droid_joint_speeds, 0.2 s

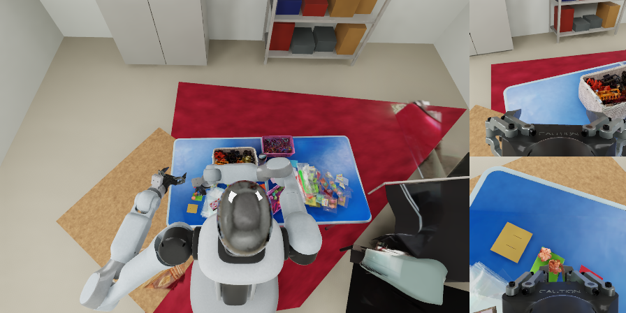R joints 7 92 -79 70 34 -34 -29, 360 238 28, -3 39 -92, 94 32 11, 20. L joints 102 -39 -54 -126 -51 32 2, 417 316 242, 77 -24 -59, -30 -95 -1, 101. Camera -117 35 1432, 46 -2 -89, 0 -100 2

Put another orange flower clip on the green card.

[-0.08, 0.00, 0.05, -0.04, -0.10, 0.00, -0.04, 0.93, 0.00, 0.00, 0.00, 0.00, 0.00, 0.00, 0.00, 0.00]
